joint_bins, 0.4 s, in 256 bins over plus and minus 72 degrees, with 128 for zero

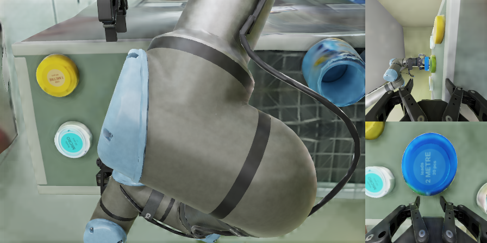R joints -254 -141 -87 -40 90 151, -709 -374 -108, 0 0 -100, 71 -71 0, 59. L joints 150 -177 -99 96 77 90, -495 -152 -84, -71 -71 0, 0 0 -100, 88. Camera -188 -180 852, -34 -20 -92, 67 -74 -9

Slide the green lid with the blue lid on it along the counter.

126 131 122 132 128 126 173 128 128 128 128 128 128 255
